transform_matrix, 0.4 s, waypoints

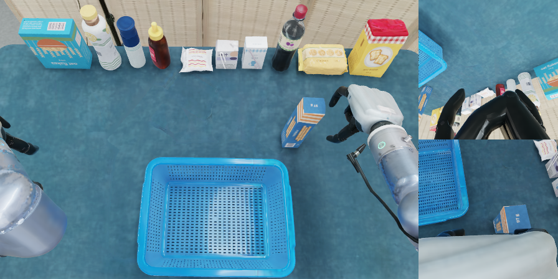R 495 -254 256, 11 48 -87, 99 -16 4, 70, tips -15 84 129, -26 141 142, -29 79 90, -40 82 72, -55 80 61. L 411 349 304, 39 -27 -88, 58 82 1, 70, tips 18 84 129, 34 142 140, 32 78 86, 43 81 68, 57 78 58. Camera 214 4 832, 37 0 -93, 4 -100 2
right matrix: 0.122 0.986 0.113 0.495 0.863 -0.161 0.478 -0.254 0.490 0.039 -0.871 0.256; gripper: 0.070; thumb: -0.015 0.084 0.129; index: -0.026 0.141 0.142; middle: -0.029 0.079 0.090; ring: -0.040 0.082 0.072; little: -0.055 0.080 0.061
left matrix: -0.716 0.579 0.390 0.411 0.514 0.815 -0.267 0.349 -0.472 0.010 -0.881 0.304; gripper: 0.070; thumb: 0.018 0.084 0.129; index: 0.034 0.142 0.140; middle: 0.032 0.078 0.086; ring: 0.043 0.081 0.068; little: 0.057 0.078 0.058

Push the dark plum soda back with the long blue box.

right matrix: 0.172 0.976 0.133 0.479 0.859 -0.215 0.464 -0.262 0.482 0.034 -0.876 0.251; gripper: 0.076; thumb: -0.015 0.085 0.129; index: -0.026 0.140 0.142
left matrix: -0.716 0.578 0.390 0.411 0.513 0.816 -0.267 0.349 -0.473 0.010 -0.881 0.304; gripper: 0.076; thumb: 0.018 0.084 0.128; index: 0.034 0.141 0.140
